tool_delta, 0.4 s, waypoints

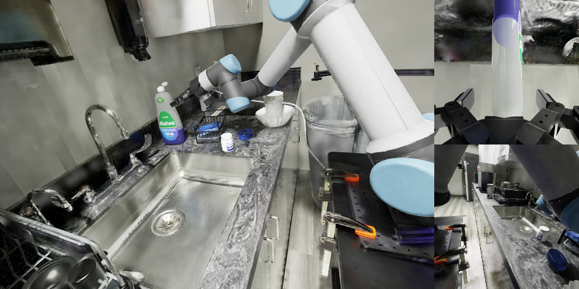R -205 225 880, -86 43 29, -32 -1 -95, 85. Camera 574, -7 46 89, 99 15 0

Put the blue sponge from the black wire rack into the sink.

R501500476500500500501
